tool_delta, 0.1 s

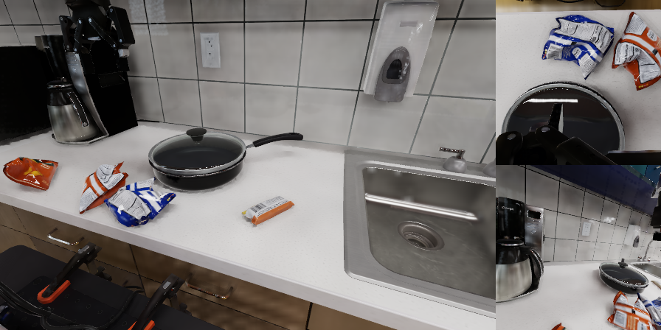R -281 66 511, 6 99 -10, -94 9 34, 88. Camera 361, 0 47 88, 100 0 0

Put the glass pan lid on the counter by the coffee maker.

R488496516499499494500
